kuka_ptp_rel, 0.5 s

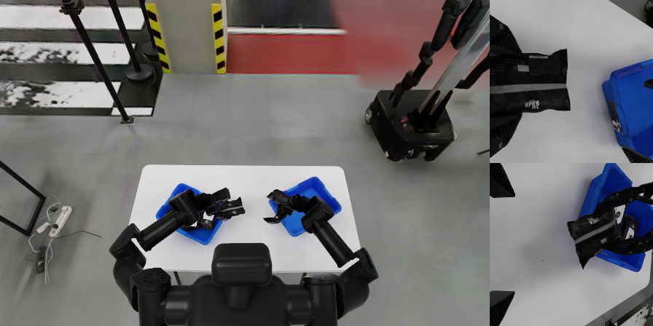R joints -27 -42 35 -98 -4 24 56, 488 -112 152, 23 66 -71, 97 -17 16, 103. L joints -47 40 -58 -105 16 52 -41, 487 64 139, 24 -51 -83, -96 -26 -12, 69. Camera -120 -17 1431, 57 0 -82, 1 -100 0

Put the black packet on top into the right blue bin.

R: PTP_REL {A1 -14.26, A2 6.52, A3 10.98, A4 12.21, A5 7.71, A6 -5.82, A7 12.05}
L: PTP_REL {A1 -4.24, A2 -4.82, A3 -5.04, A4 4.72, A5 -3.18, A6 -4.99, A7 -4.46}
L: GRIP(28.1)
